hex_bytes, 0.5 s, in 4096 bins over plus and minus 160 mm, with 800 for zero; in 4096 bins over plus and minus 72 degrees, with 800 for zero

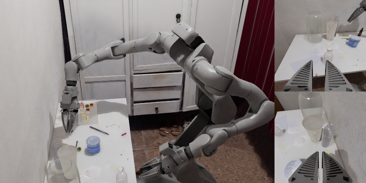R -370 1125 1276, -6 83 -55, -100 -2 8, 11. L 26 1160 1013, -83 55 1, 1 0 100, 41. Base. Camera 1299, 0 56 83, 100 0 0

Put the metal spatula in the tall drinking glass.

5AE7E5B448025FC852A65800800800800800800A558028047FF
